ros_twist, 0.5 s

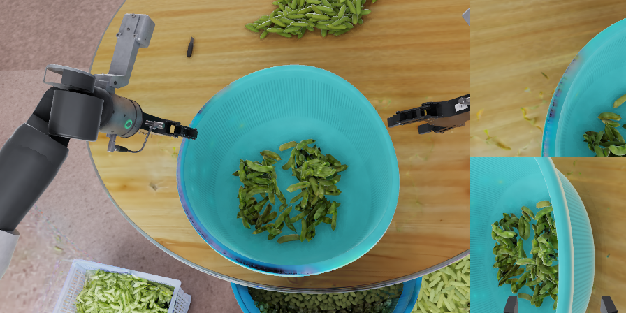R 566 -120 202, 16 69 -71, 21 -72 -66, 70. L 554 287 215, 39 -15 -91, -21 -98 7, 70. Camera 152 9 857, 47 21 -86, 10 -98 -19

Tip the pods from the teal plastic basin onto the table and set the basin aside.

right_twist: {linear: {x: 0.009, y: 0.036, z: -0.046}, angular: {x: 0.00, y: 0.01, z: -0.01}}
right_gripper: {position: 0.052}
left_twist: {linear: {x: 0.022, y: -0.008, z: -0.060}, angular: {x: 0.00, y: 0.01, z: 0.01}}
left_gripper: {position: 0.052}
